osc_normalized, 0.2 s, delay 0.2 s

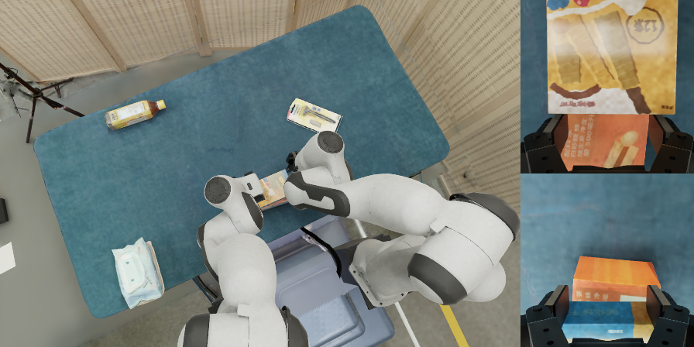R 347 -87 102, -1 20 -98, -100 -4 0, 59. L 342 92 98, 1 -20 -98, -100 -4 0, 61. Camera 144 131 1342, 21 -9 -97, -37 -93 1

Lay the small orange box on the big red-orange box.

[-0.012, 0.056, -0.063, 0.006, -0.004, -0.032, -0.40, 0.015, 0.057, -0.064, -0.009, 0.002, -0.038, -0.43]
